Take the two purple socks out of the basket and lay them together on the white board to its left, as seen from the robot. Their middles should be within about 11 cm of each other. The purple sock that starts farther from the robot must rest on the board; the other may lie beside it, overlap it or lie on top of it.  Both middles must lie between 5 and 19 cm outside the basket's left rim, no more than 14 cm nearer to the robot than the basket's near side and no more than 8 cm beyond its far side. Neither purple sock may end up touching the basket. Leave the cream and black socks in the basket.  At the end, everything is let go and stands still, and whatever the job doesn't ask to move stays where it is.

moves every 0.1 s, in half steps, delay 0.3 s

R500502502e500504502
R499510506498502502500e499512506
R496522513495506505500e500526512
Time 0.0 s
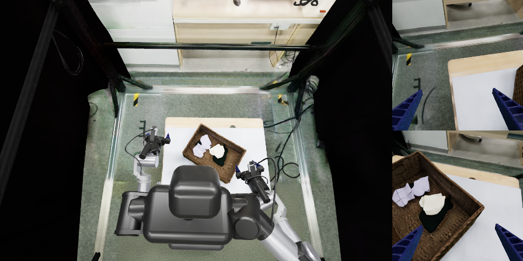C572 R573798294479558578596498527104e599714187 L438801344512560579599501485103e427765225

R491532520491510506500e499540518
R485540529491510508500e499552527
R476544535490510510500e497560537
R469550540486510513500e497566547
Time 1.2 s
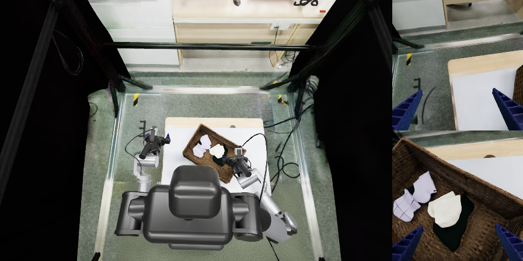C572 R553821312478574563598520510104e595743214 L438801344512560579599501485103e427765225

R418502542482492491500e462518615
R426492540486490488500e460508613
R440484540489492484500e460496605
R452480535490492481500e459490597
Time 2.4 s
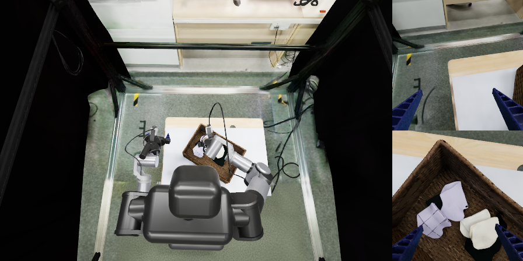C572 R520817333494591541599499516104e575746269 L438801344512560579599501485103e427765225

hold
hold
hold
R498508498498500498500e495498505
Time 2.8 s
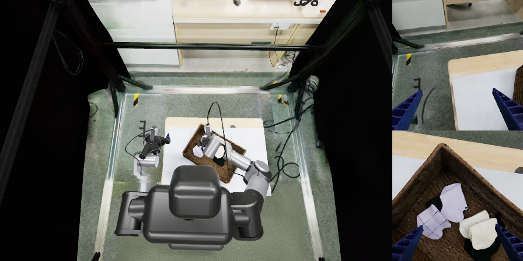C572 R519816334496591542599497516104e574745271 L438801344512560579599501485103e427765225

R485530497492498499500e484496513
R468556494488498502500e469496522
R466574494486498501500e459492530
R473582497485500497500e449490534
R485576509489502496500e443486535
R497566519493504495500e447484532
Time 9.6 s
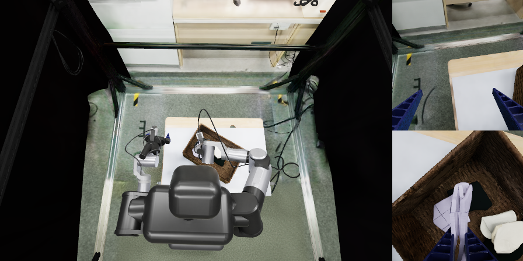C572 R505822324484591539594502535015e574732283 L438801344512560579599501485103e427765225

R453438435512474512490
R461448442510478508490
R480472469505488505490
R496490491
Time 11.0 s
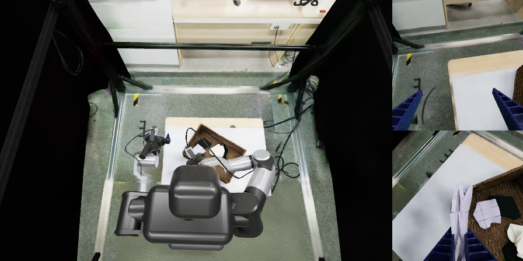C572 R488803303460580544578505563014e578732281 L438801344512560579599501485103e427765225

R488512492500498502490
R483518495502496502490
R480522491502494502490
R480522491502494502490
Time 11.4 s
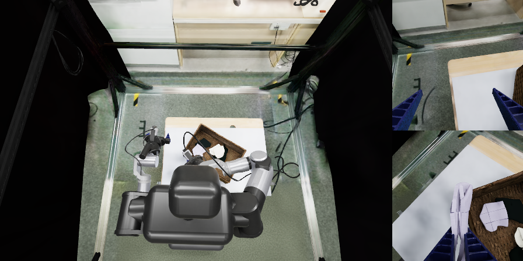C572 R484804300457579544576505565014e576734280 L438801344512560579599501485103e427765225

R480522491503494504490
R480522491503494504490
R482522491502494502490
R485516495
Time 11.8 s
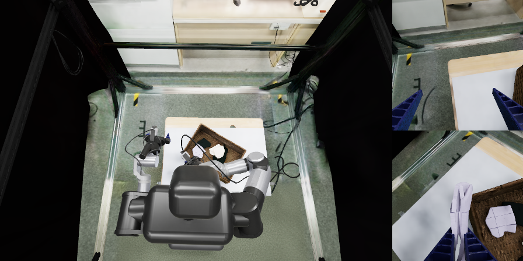C572 R480808299454577544573505568014e573737279 L438801344512560579599501485103e427765225

R485518497502496502490
R484520499504494501490
R483524495502494502490
R481524497502494502490
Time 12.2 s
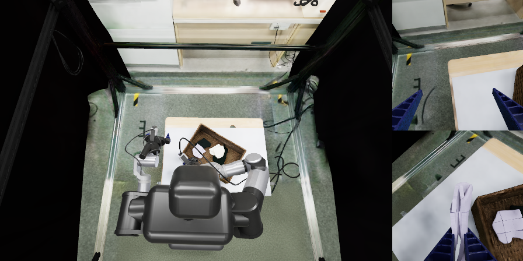C572 R476812298451575544570505571014e571740278 L438801344512560579599501485103e427765225

R483526497502494502490
R483524497502494502490
R483524497502494502490
R487518498
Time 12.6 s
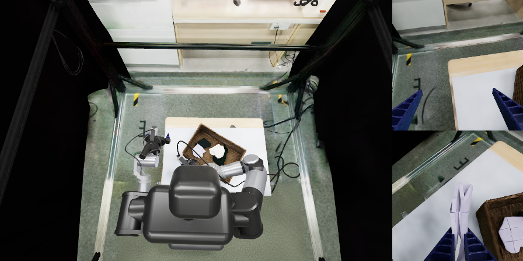C572 R472816297448574543567504574014e569742277 L438801344512560579599501485103e427765225

R488520500502496502490
R484522501505494503490
R484526499504494501490
R484526499502496502490
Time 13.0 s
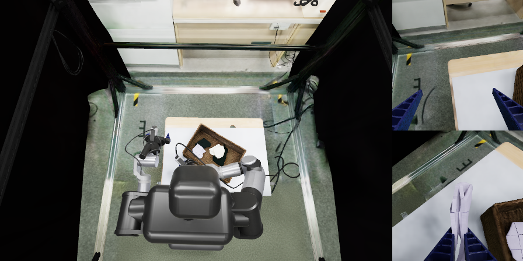C572 R469820297445572542564504577014e567744276 L438801344512560579599501485103e427765225

R482524499503496504490
R486526501502494502490
R484526499502494502490
R488518502
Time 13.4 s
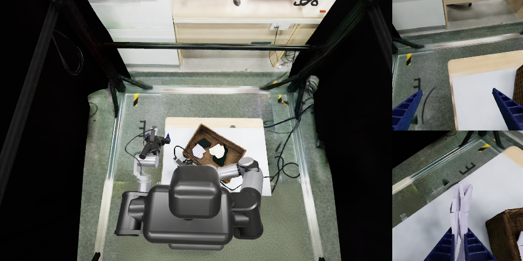C572 R465824297442570542561503580014e565746274 L438801344512560579599501485103e427765225

R488520500502496502490
R486522503502494502490
R484526503502494502490
R484524503505496503490
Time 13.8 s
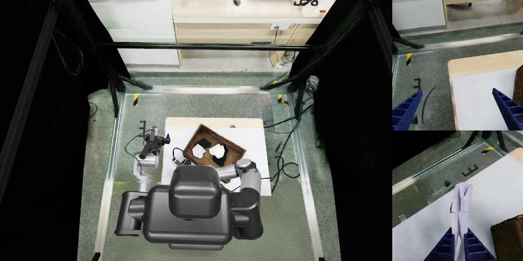C572 R462829297439568541557502582014e562748273 L438801344512560579599501485103e427765225

R484526501502496502490
R484526503502494502490
R483524505504494501490
R491520504
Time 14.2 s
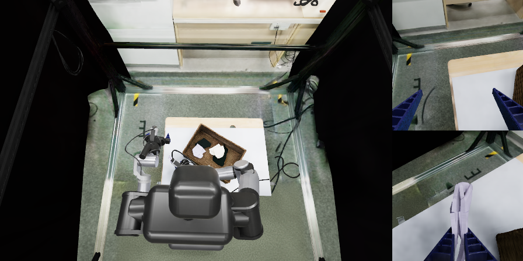C572 R459833297436566540554501584014e559750271 L438801344512560579599501485103e427765225

R489518504500498502490
R485522507
R485524507
R485522507500500500490
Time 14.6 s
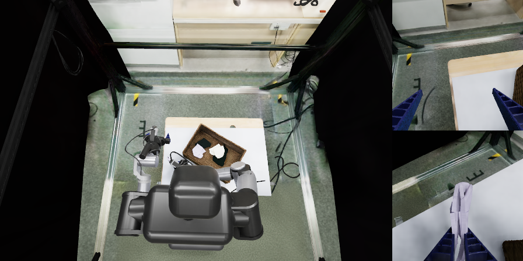C572 R456838298434564539551500586014e556752269 L438801344512560579599501485103e427765225

R487520508502498502490
R487518508
R491518506
R489514504
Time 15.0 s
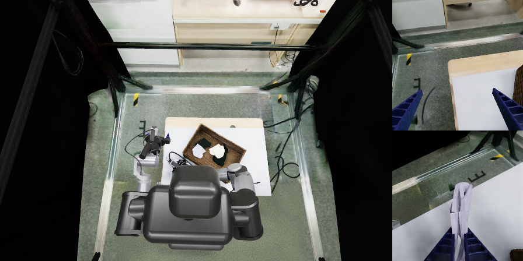C572 R452842299433564538549500587014e551754267 L438801344512560579599501485103e427765225

R491514504
R492510503
R495510505
R493508507
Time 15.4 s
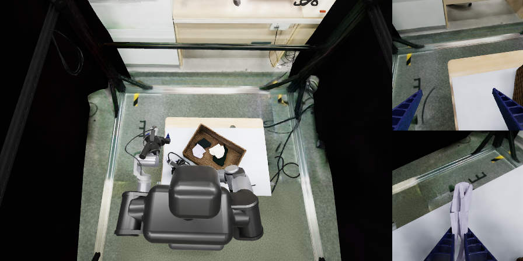C572 R450845299432563538549500587014e548755265 L438801344512560579599501485103e427765225

R493508505
R495508505
R495508505
R495506505
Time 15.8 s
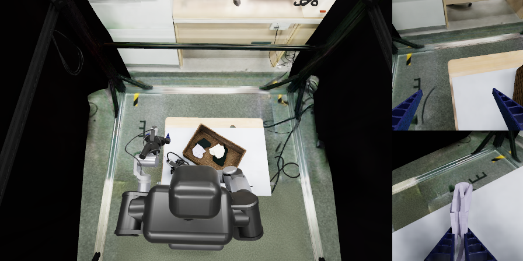C572 R449847300433563538549500587014e545756264 L438801344512560579599501485103e427765225

R495506505
R495506505
R495506505
R494506503
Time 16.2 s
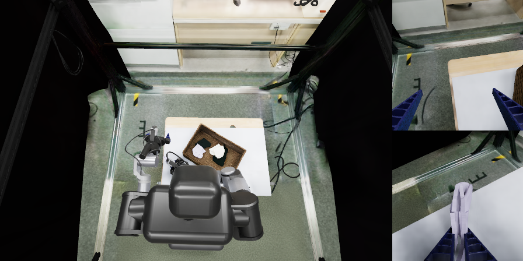C572 R448848301433563538549500587014e542756263 L438801344512560579599501485103e427765225

R494506503
R495506505
R495508505
R499508504
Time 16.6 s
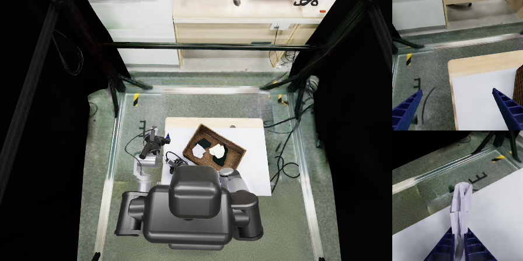C572 R447849301432563538549500587014e540757262 L438801344512560579599501485103e427765225

R503506504
R505504503
R505504503
R505504503
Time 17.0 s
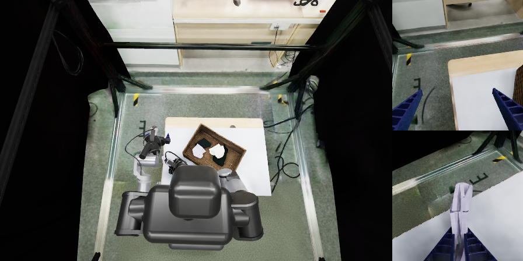C572 R445850302432563538549500587014e538757261 L438801344512560579599501485103e427765225

R505504503
R504502501
hold
hold
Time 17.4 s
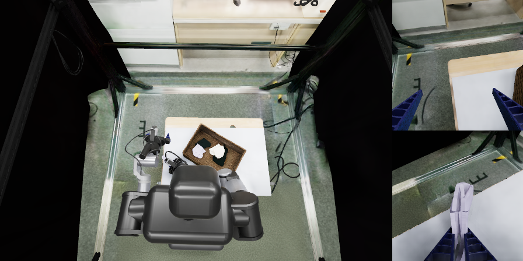C572 R445850302432563538549500587014e537757261 L438801344512560579599501485103e427765225

hold
hold
R500502500500498500535
R500500500500498500535
R500500502500500500527
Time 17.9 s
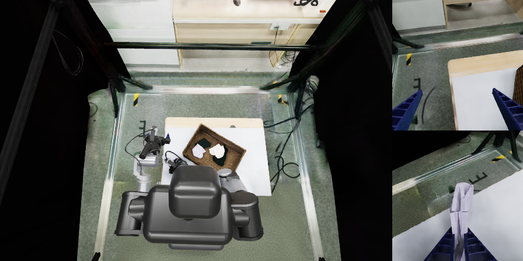C572 R445851302432563538549500587014e538757261 L438801344512560579599501485103e427765225

R494496499500498502508
R494496499
R496498499
hold
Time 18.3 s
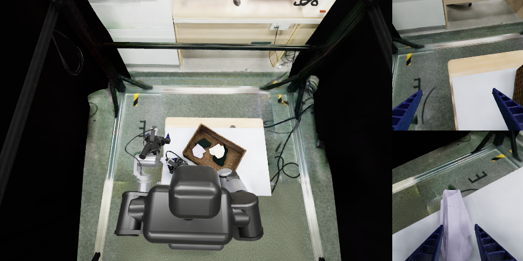C572 R446851302433563538549500587046e538757261 L438801344512560579599501485103e427765225

R505480495
R515462493
R530440484498502498500
R540424474493508497500
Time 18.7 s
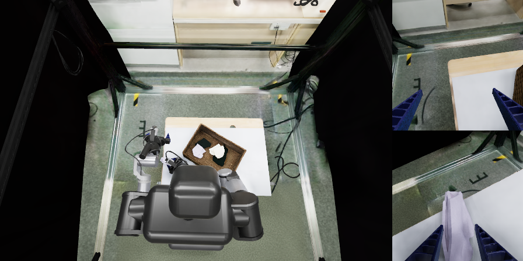C572 R446850302432563538549500587047e539756262 L438801344512560579599501485103e427765225

R553416470487514496531
R562414470483520497531
R568412481483522495518
R571412489483522495500
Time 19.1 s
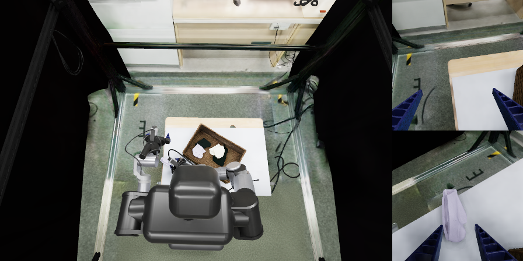C572 R454839299437567539555502584053e552752270 L438801344512560579599501485103e427765225

R570410505485524495500
R572414513483524495500
R566412528483524497500
R565414541485524495500
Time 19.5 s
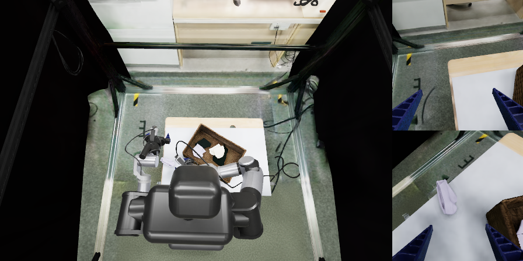C572 R470822296447575540569509572076e566743276 L438801344512560579599501485103e427765225

R549422546487520496500
R538432550491518498500
R520462533496510499500
R505486513
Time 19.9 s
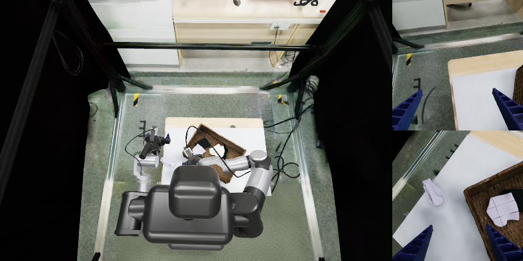C572 R485806301458583538581515557076e576733282 L438801344512560579599501485103e427765225

hold
hold
hold
R501502504e498502500
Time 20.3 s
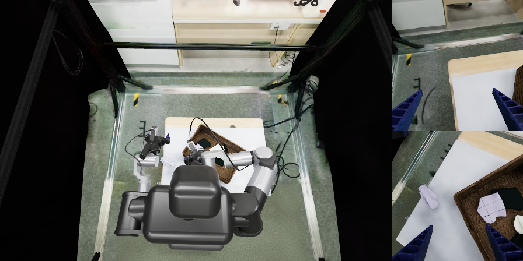C572 R488800306461584537584516551076e578727284 L438801344512560579599501485103e427765225

R502514510497504496500e492506501
R505532517495510495500e484510503
R506546523491512494500e478514502
R511560528486516492500e474518503
R512566532484520491500e468520502
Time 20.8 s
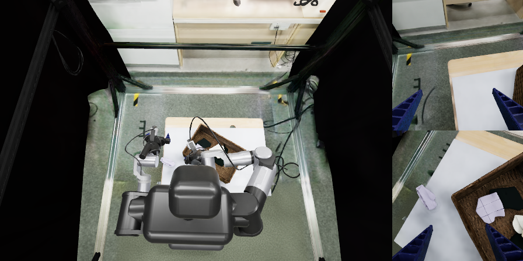C572 R489802308463585537586515550076e577727284 L438801344512560579599501485103e427765225

R516572532484522491500e464522501
R518574529482524491500e462524501
R521576527480526490500e459524499
R521574525480528491500e455522498
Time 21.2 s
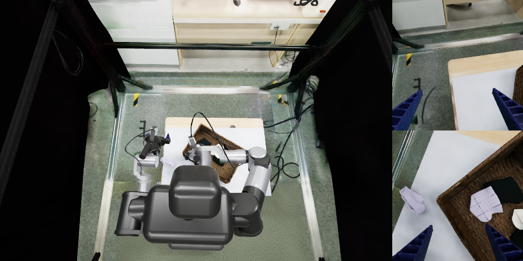C572 R491814313472590532592515537076e571731285 L438801344512560579599501485103e427765225

R522572518482528493500e458522495
R525568514482528493500e458520495
R521560506482526493500e460518495
R521552506487524494500e462516495
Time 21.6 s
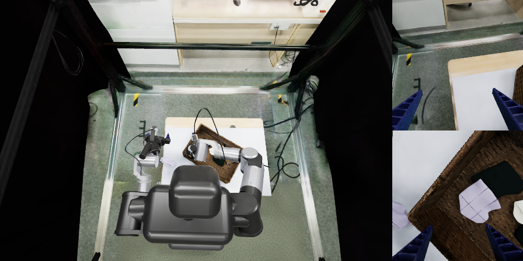C572 R495829318483596523598513518076e563735285 L438801344512560579599501485103e427765225

R516544501489522496500e468514494
R516536499489518496500e473510495
R510526498491512498500e479508496
R506516499496508499500e489504498
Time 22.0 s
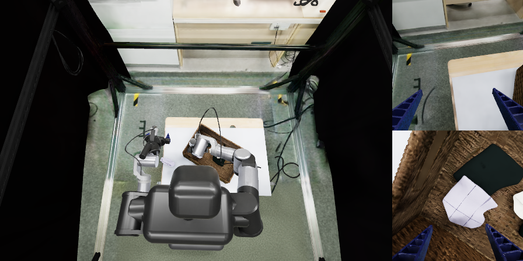C572 R499841319491598515600510499076e555739284 L438801344512560579599501485103e427765225

R502506498e498502498
hold
hold
hold
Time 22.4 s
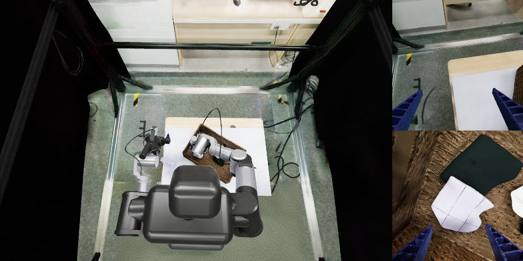C572 R501845319493599511599508491076e551740283 L438801344512560579599501485103e427765225

hold
R496508499
R493514497500502500500
R493514497
R498510498500504500500
R498510498
R496510499
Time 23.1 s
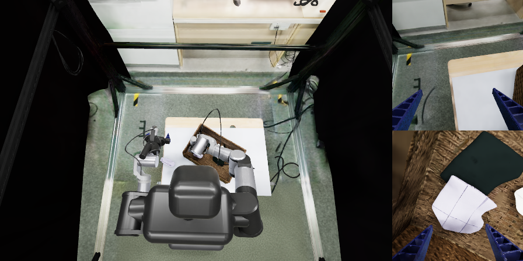C572 R500847319493599511599508490076e550741283 L438801344512560579599501485103e427765225

R496510499
R498510498502502500500
R498510498
R497508496
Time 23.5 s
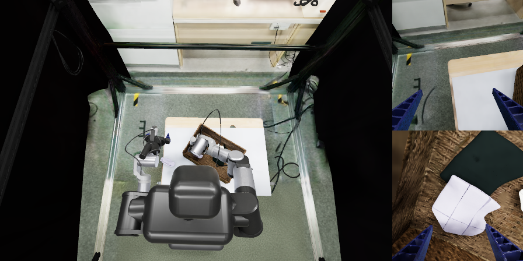C572 R499849319493599511599508488076e548742282 L438801344512560579599501485103e427765225

R498506498
R500508500
R500510500
R502510498
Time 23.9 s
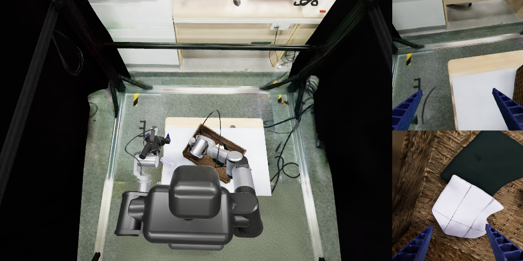C572 R499850319494599512599508487076e547742281 L438801344512560579599501485103e427765225

R500510498
R500510498
R500510498
R502510498
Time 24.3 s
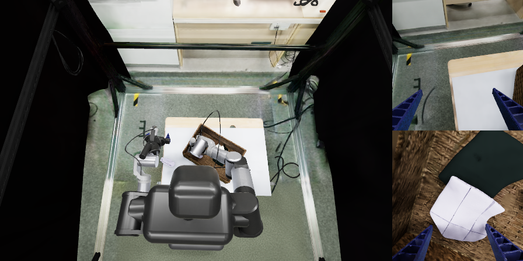C572 R499852319494599512599508488076e545743281 L438801344512560579599501485103e427765225

R502508498
R503506495
R503504495
R503504495e501494504
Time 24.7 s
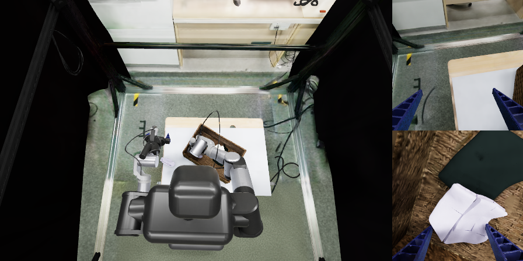C572 R499853319493599512599508488076e544743280 L438801344512560579599501485103e427765225

R503504495
R506504499
R506502499
R506502499
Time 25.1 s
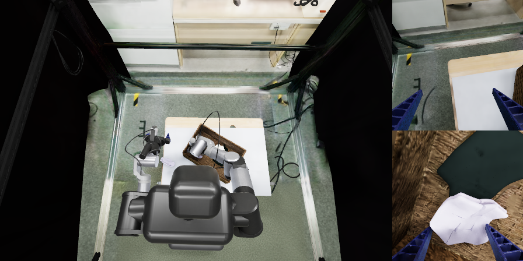C572 R498853319493599512599509488076e543743281 L438801344512560579599501485103e427765225

R506502499
R506502499
R514502497500500500486
R522502498500500500486
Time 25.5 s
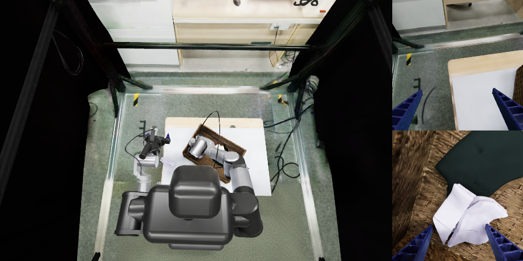C572 R498853319493599512599508488076e544743281 L438801344512560579599501485103e427765225

R524504498500500498476
R522504496500500498483
R522502496500502500476
R522502496498500500484
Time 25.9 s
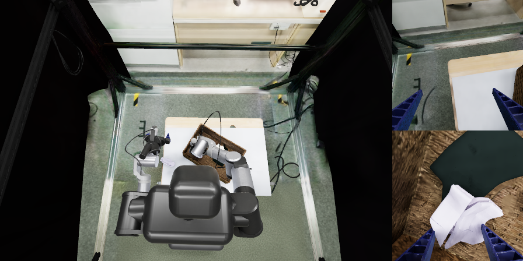C572 R500853318493599512599509488061e546743281 L438801344512560579599501485103e427765225

R522502496498500500476
R522502496500502500483
R518502497500502498470
R509500496500500498474
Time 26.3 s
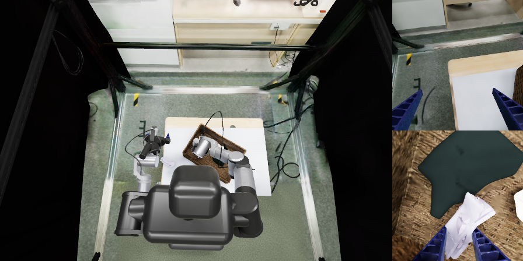C572 R504853318493599512599509488033e549742281 L438801344512560579599501485103e427765225

R506480497500500498481
R506460499498500498484
R501434504500496500486
R494416503504496501487
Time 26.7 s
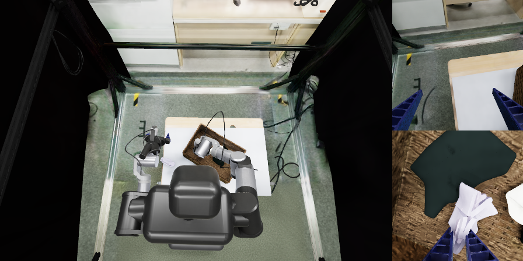C572 R506853317494599511599508487016e553742282 L438801344512560579599501485103e427765225

R490402500513486504489
R486396492520476507490
R480396479524472508490
R472400471524472508490
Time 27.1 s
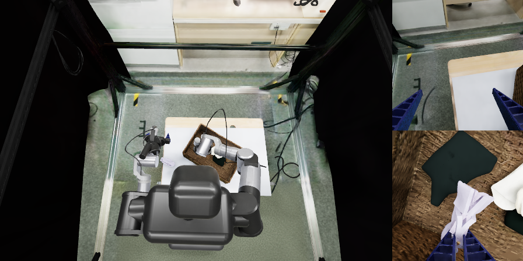C572 R507839317494599513599507489011e561736285 L438801344512560579599501485103e427765225

R464406458522472508490
R461412454521472506490
R455418445521472506490
R451422444524472508490
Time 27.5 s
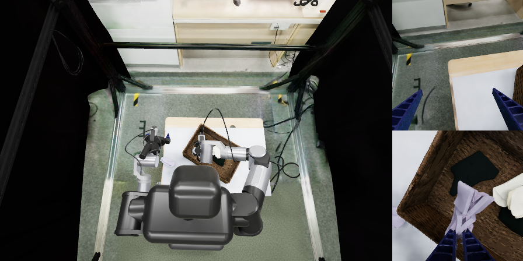C572 R503819314486595528599512508011e572728286 L438801344512560579599501485103e427765225

R456436447520474507490
R460446450515478505490
R478470471509488502490
R492492487
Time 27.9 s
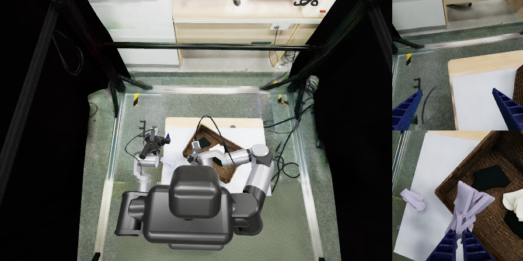C572 R495802304476589539595513529011e574725287 L438801344512560579599501485103e427765225

hold
hold
hold
hold
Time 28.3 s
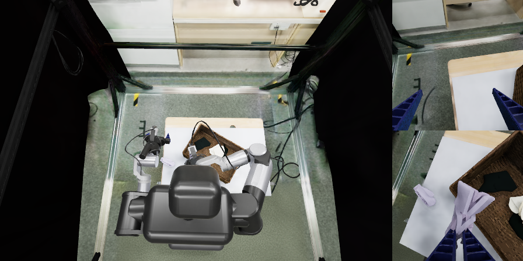C572 R491797299471586542592513536011e572726288 L438801344512560579599501485103e427765225

R492504503e498506498
R471520507503496506490e492528487
R445542512506492511490e487556472
R431564511508488513490e479578455
R425578510512486512490e473590440
R427588501516484509490e466592425
R433590488517482505490e460588414
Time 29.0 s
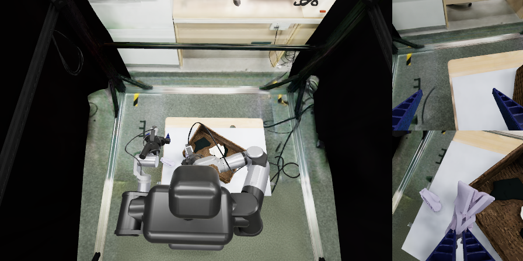C572 R482802302464582544589516542010e569733284 L438801344512560579599501485103e427765225

R441590476518482499490e457580408
R451584466518482497490e457566408
R462572460515482495490e462550417
R475556462511486494490e470534434
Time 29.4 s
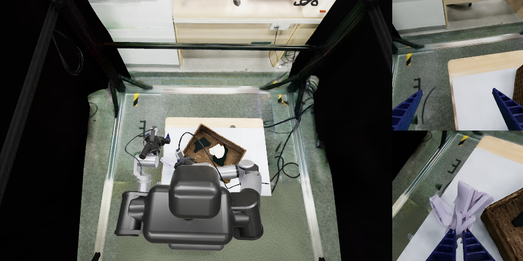C572 R466818302453573549581514557010e562750269 L438801344512560579599501485103e427765225

R483534475505492495490e478518459
R496516489e491508483
hold
hold
